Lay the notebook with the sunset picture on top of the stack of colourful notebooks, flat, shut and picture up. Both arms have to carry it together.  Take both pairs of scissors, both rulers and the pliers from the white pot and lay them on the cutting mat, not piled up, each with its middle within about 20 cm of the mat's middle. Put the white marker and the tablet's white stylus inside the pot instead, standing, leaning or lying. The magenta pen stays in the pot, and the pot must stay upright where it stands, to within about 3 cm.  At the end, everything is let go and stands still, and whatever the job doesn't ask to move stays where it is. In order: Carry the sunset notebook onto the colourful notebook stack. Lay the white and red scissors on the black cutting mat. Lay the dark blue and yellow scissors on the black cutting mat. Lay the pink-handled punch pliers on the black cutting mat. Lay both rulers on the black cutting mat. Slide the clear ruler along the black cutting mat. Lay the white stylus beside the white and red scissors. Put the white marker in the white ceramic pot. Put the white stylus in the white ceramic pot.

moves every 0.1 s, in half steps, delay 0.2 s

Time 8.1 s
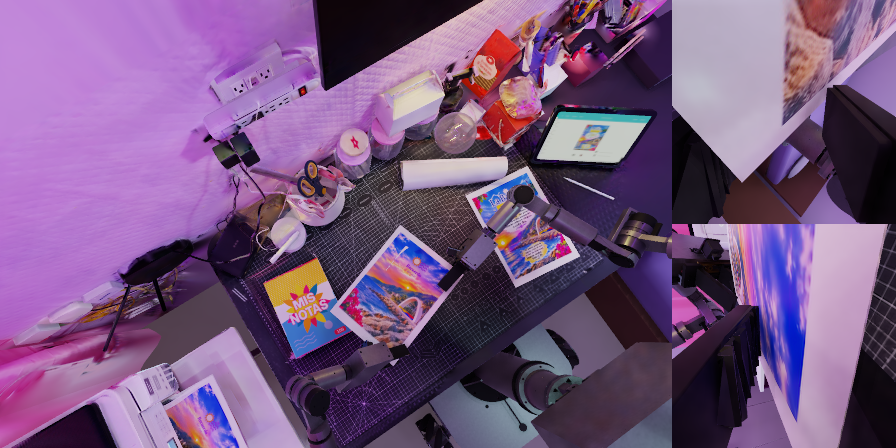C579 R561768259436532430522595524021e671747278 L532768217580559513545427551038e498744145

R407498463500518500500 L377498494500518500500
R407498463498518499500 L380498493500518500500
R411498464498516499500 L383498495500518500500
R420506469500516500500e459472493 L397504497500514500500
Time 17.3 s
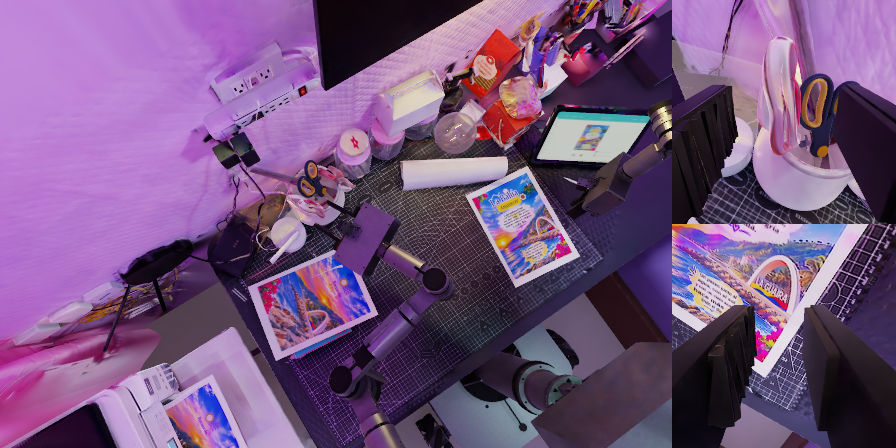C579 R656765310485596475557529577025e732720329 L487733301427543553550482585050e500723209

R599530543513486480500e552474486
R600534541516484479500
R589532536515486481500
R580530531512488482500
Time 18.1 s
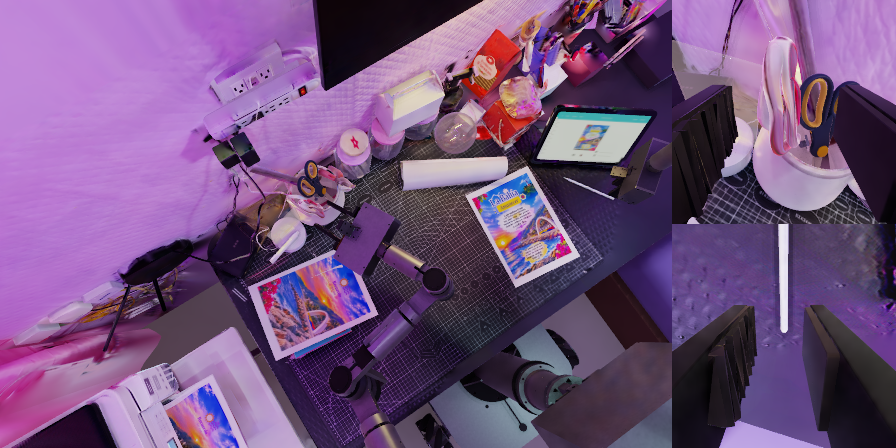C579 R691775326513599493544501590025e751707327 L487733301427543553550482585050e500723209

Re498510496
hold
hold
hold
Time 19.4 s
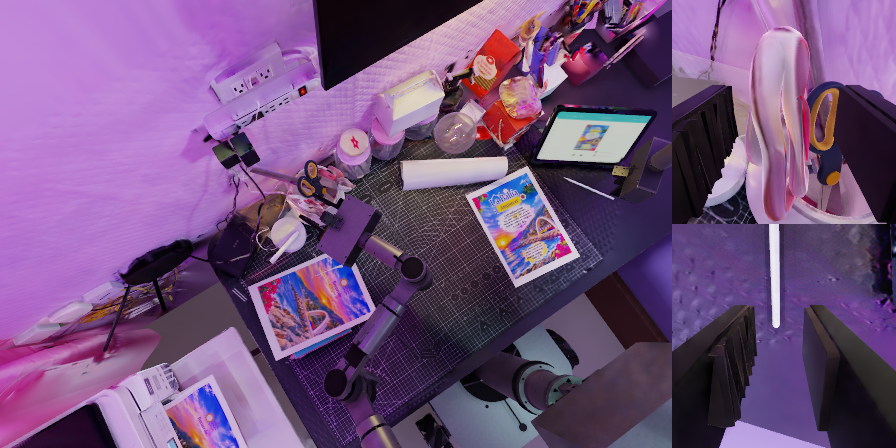C579 R693775326514599493544500590025e752707326 L477740308427543553550482585050e497722208

L497502501500500500493
L500500500500500500485
L500500500500500500485
L500500500500500500485
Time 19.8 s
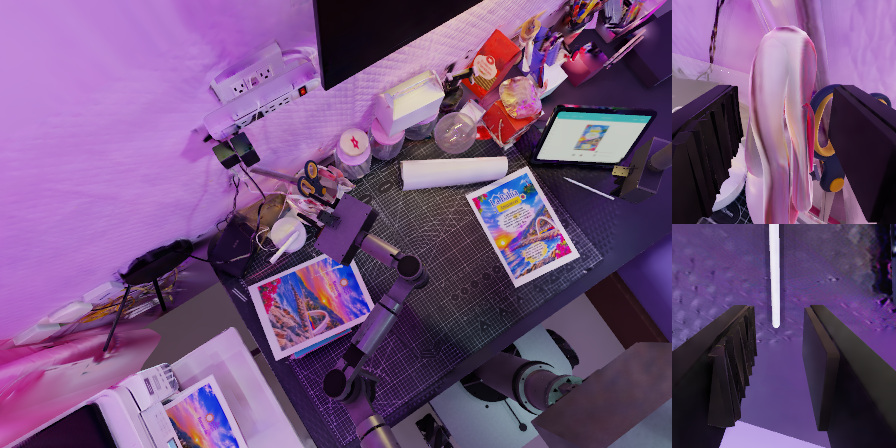C579 R693775326514599493544500590025e752707326 L476740308427543553551482584040e497722208

L500500500500500500485
L500500500500500500485
L500500500500500500493
L500500500500500500493
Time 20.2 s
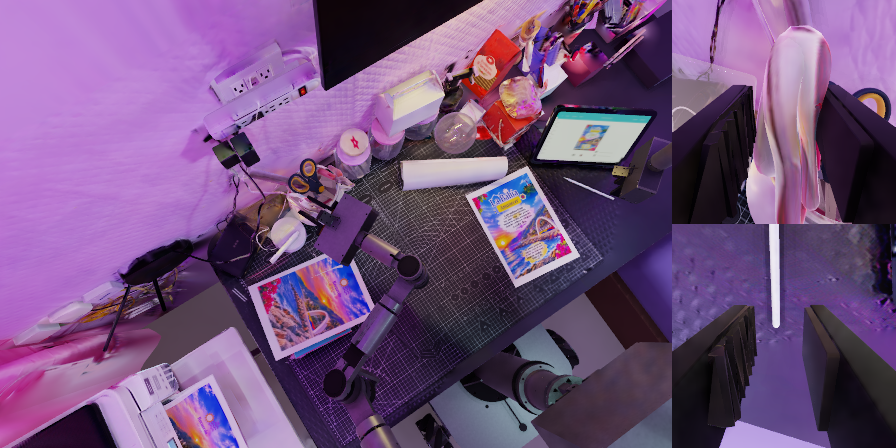C579 R693775326514599493544500590025e752707326 L476740308427543553551482584031e497722208

L500500500500500500493
hold
hold
hold
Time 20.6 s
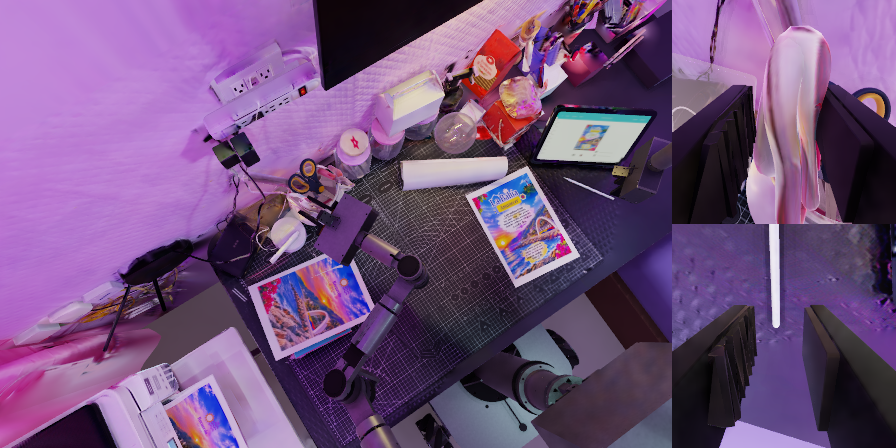C579 R693775326514599493544500590025e752707326 L476740308427543553551482584031e496722208

L501490496
L501478491501500503490
L503456485501500506490
L501438479503500507490
L501428477502500508490
L502426475502500508490
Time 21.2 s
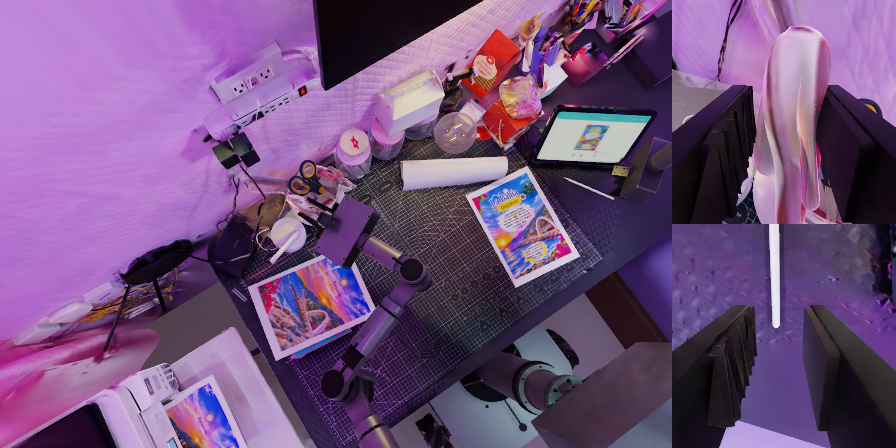C579 R693775326514599493544500590025e752707326 L476734306426541553551483585031e495721208

L503424473505500508490
L503424473503500509490
L504426476502500508490
L502426475503500507490
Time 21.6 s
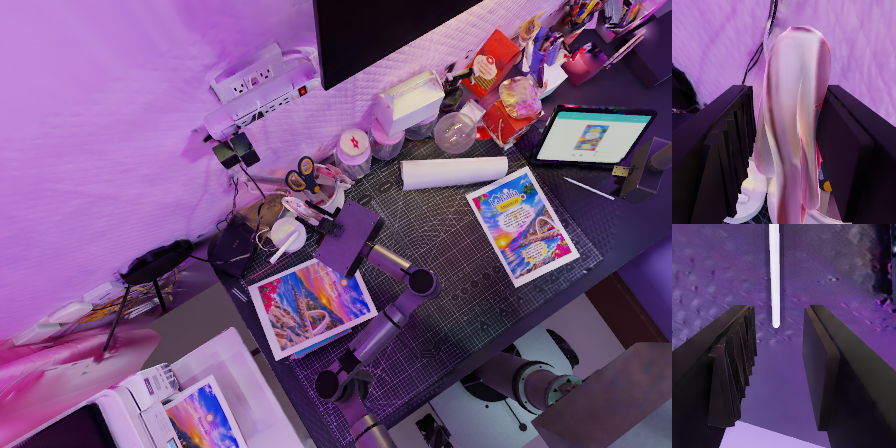C579 R693775326514599493544500590025e752707326 L476718300423535553552486584031e492717209

L516444460510498499490
L532464447514494490490
L548496434519490479490
L564518425527488470490e552552501
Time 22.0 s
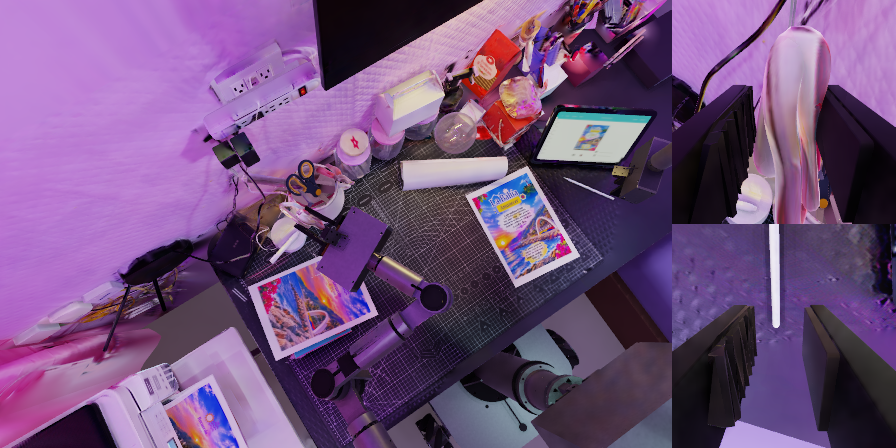C579 R693775326514599493544500590025e752707326 L480703290421532553549480585031e493716210

L561542447527488465490e560562492
L553560470529486464490
L543580497527486465490
L537594517527486465490
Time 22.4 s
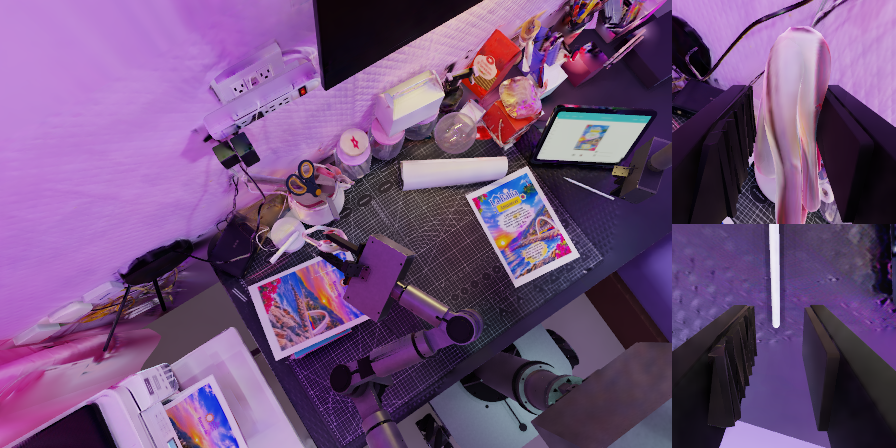C579 R693775326514599493544500590025e752707326 L491709279424538553534454582031e501724210

L533600522527484463490
L532600524527484463490
L533600522525486466490
L536604521524486468490
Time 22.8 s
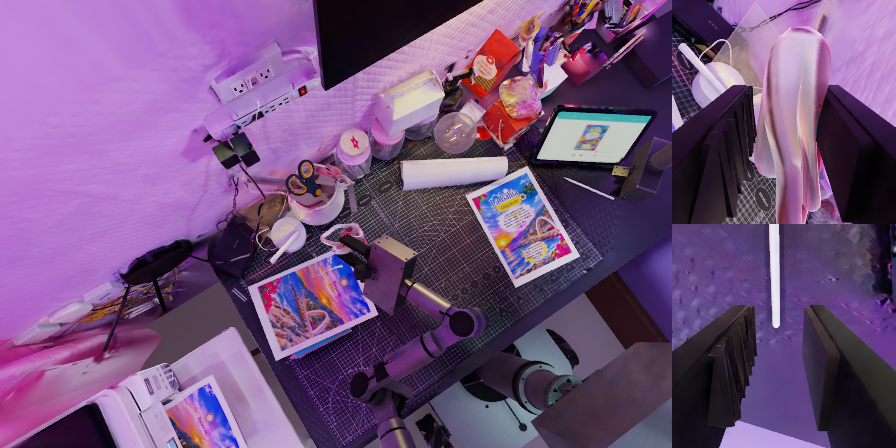C579 R693775326514599493544500590025e752707326 L499728283430547554508430571031e512735203

L538602522521488471490
L544604524520490473490
L545602522518488476490
L548604522516490479490
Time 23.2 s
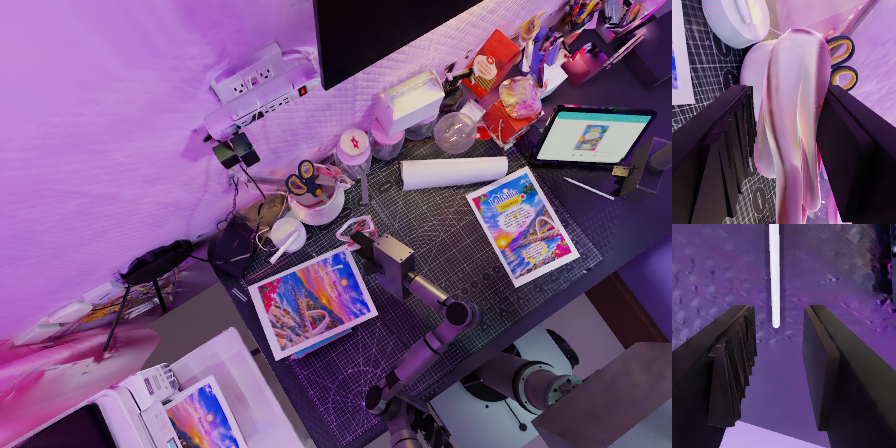C579 R693775326514599493544500590025e752707326 L509752289437553558480418553030e521744194

L540594516511494483490
L528584511508496488490
L513564506503496495490
L506550499
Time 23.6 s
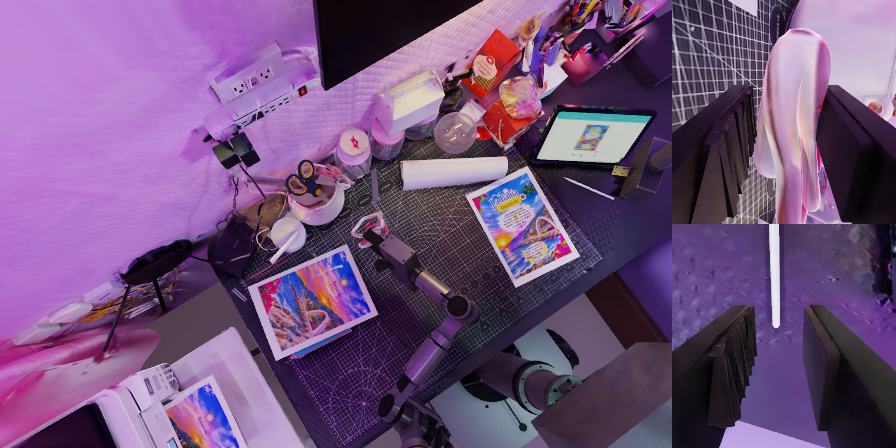C579 R693775326514599493544500590025e752707326 L517772294441554560466416543030e529748188

L501532496
L502518497
L500510500500500500515
L500504500500500500515
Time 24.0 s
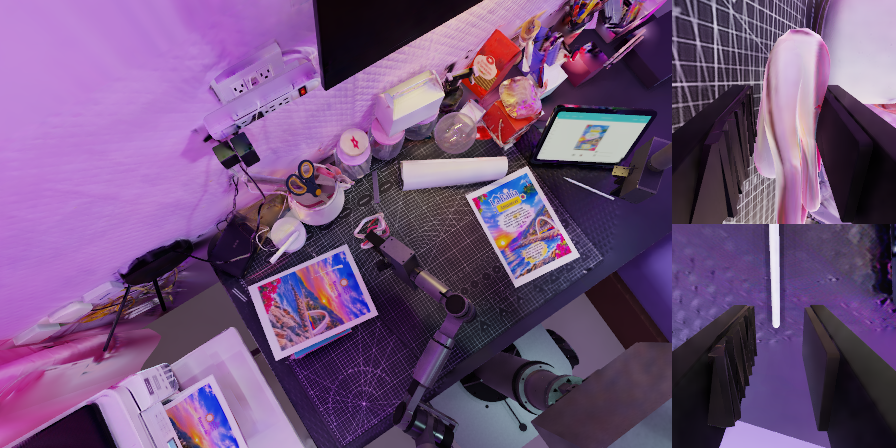C579 R693775326514599493544500590025e752707326 L518778294441555559465416542030e536750184

hold
hold
hold
hold
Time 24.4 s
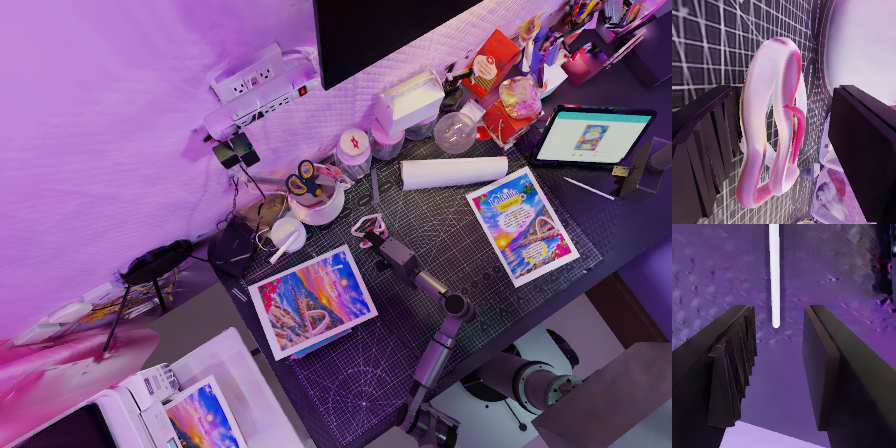C579 R693775326514599493544500590025e752707326 L518780294441555559464417542045e537750184

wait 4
L508486491
L515474484
L524452478496504502500
L530434472495506504500
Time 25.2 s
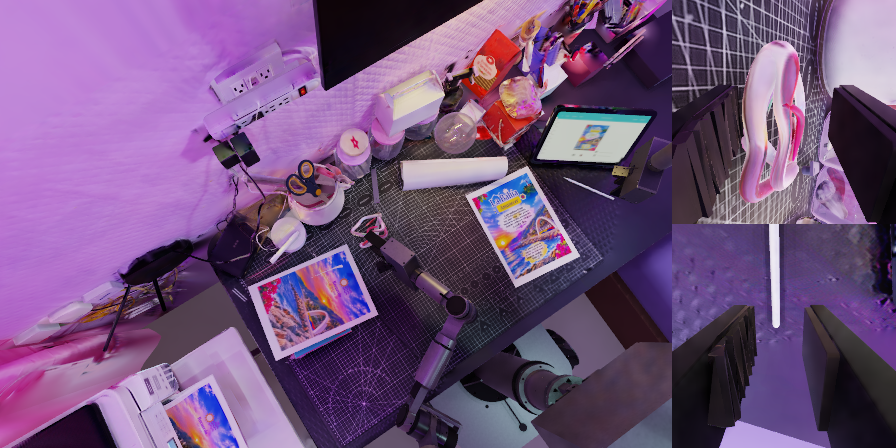C579 R693775326514599493544500590025e752707326 L519777292441555559465417542045e538750183

L500440500485514512500
L468454531472524520500e434476560
L453456543470526524500e414464573
L448450547468528527500
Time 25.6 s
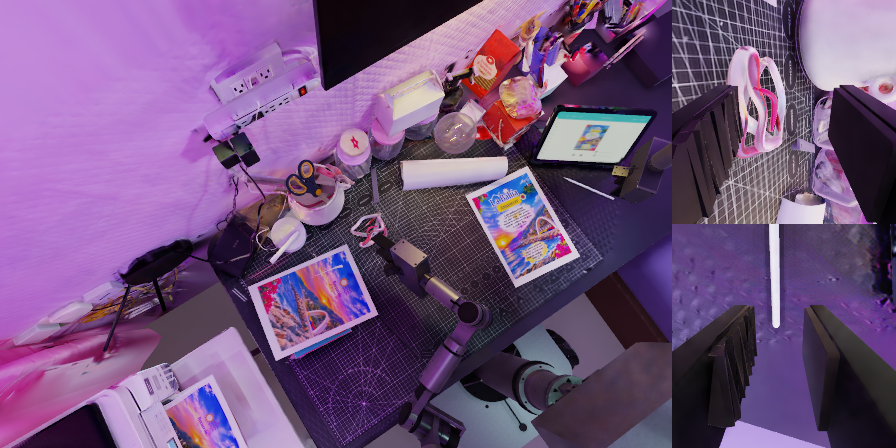C579 R693775326514599493544500590025e752707326 L521767290442557558475420554045e537749186

L449456545467528524500
L449454548469528525500
L448454547469528525500e436442558
L448456547469528525500e437436557
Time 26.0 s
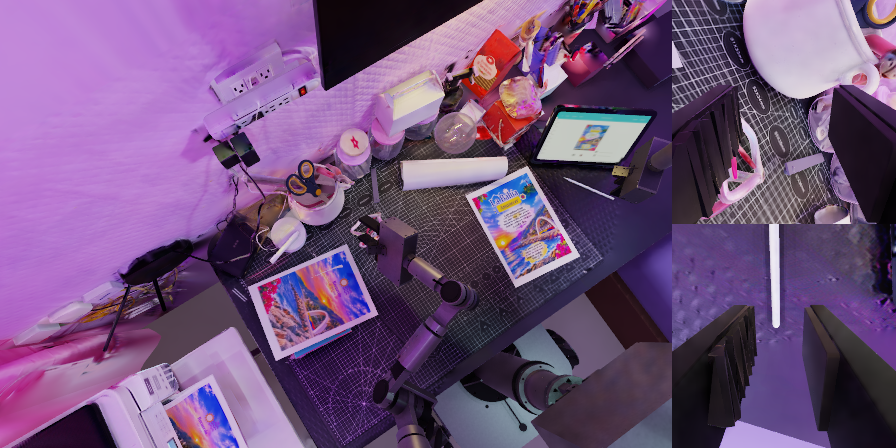C579 R693775326514599493544500590025e752707326 L509757301443561556509437577045e521739201

L446452546468528527495
L447454544467526524495
L445458548470526524500
L444462549470526524500
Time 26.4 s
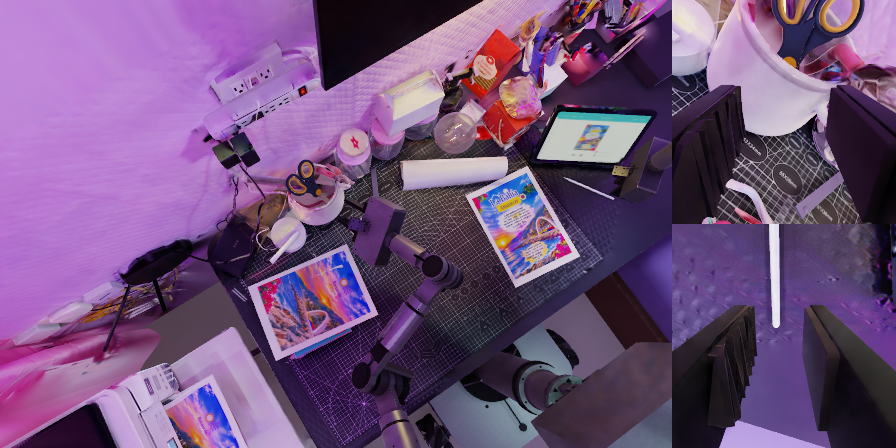C579 R693775326514599493544500590025e752707326 L499750309443564552533460585041e511728211

L441486550475520520500
L439504553483516515500
L455510535488510511500
L474508521492504505500
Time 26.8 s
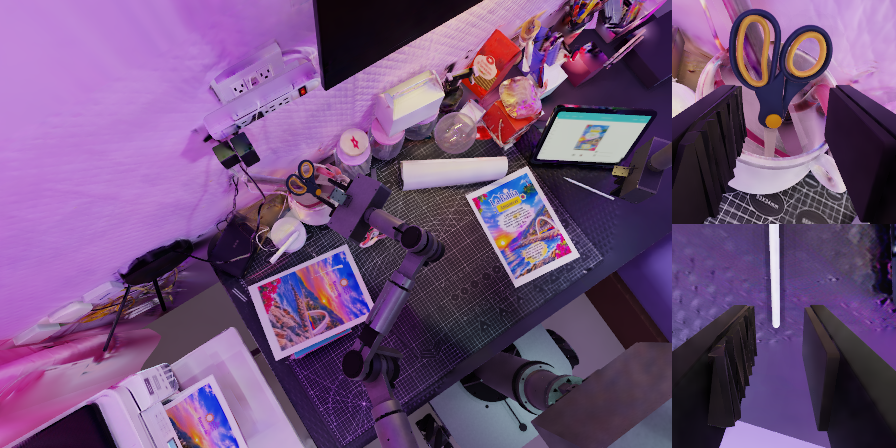C579 R693775326514599493544500590025e752707326 L485746321442565549555487582041e506717219

L488502511
L496498502
hold
hold
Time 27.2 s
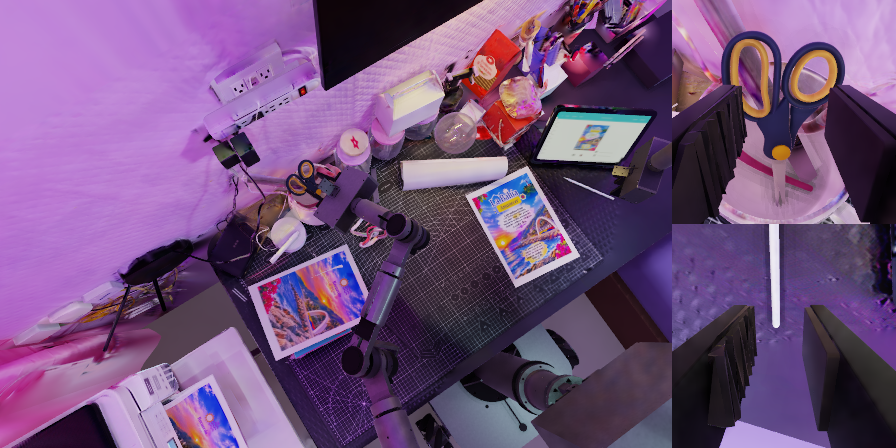C579 R693775326514599493544500590025e752707326 L481747324441565548557491582041e506714221

hold
L495504504
L487508508500502500500
L476516515500504500500
L466524523500504500500
L467526521
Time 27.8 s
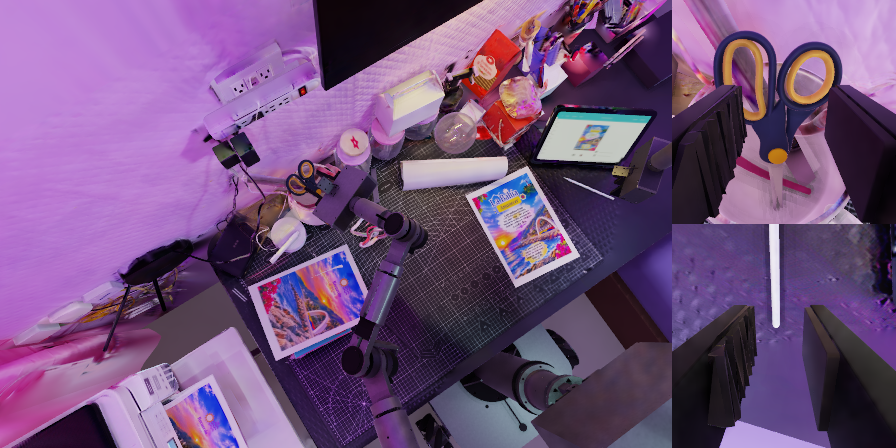C579 R693775326514599493544500590025e752707326 L480748326443565549558490581041e506713221

L474524519
L477522516
L480520516
L488512511
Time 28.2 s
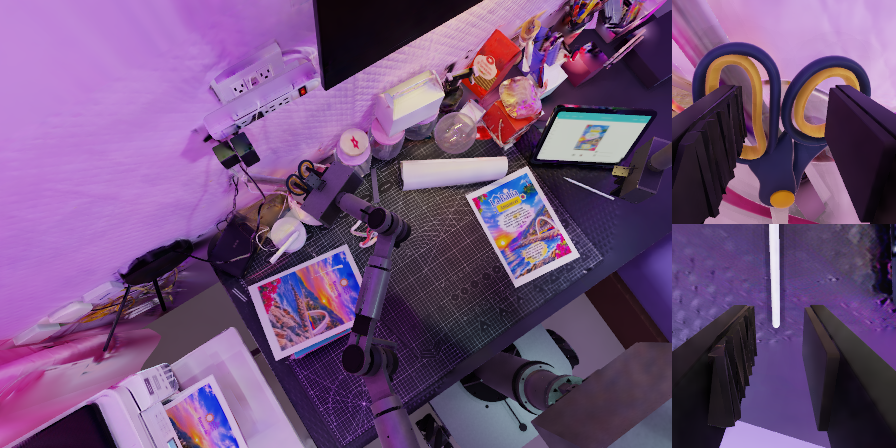C579 R693775326514599493544500590025e752707326 L472754330443565550559490580041e507712222

L494508506
L498504503500502500494
L498500499500500500494
L498500499500500500489
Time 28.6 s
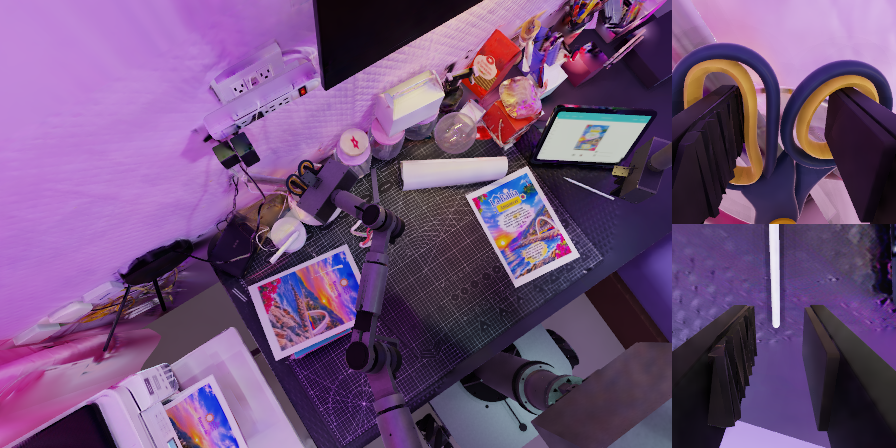C579 R693775326514599493544500590025e752707326 L470756332443565550559491580039e508711224

L502500501500500500489
L500500500500500500489
L500500500500500500489
L498500499500500500489
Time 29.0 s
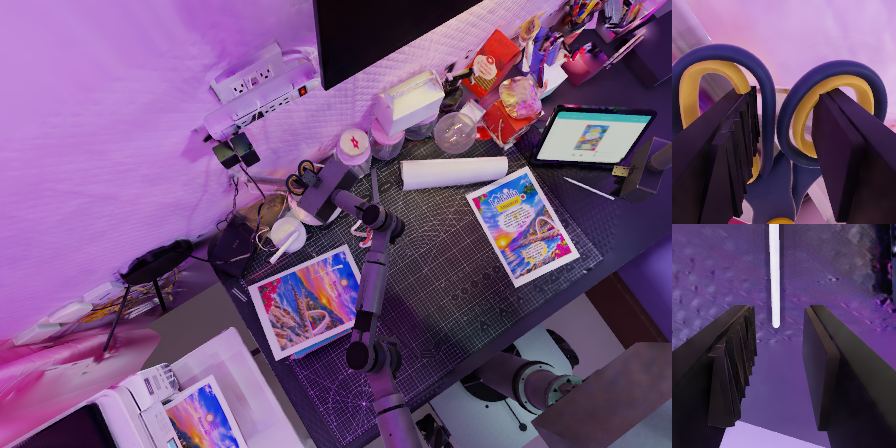C579 R693775326514599493544500590025e752707326 L470756333443565550559491580025e508711224

L502500501500500500489
L500500500500500500494
L500500500500500500494
L500500500500500500494
